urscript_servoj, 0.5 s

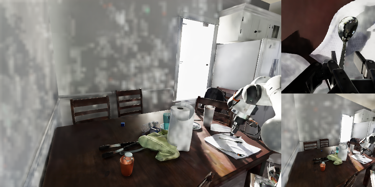R joints -73 64 -7 -65 29 127 -97, 215 -736 28, 26 3 -97, -8 100 1, 37. Camera 185 571 588, 60 -77 -22, -79 -62 3
servoj([-1.2719, 1.1117, -0.1234, -1.1322, 0.4992, 2.2119, -1.6972])
rq_move(148)

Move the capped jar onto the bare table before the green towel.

servoj([-1.2204, 0.8104, -0.1482, -1.4126, 0.4740, 2.2054, -1.6769])
rq_move(46)
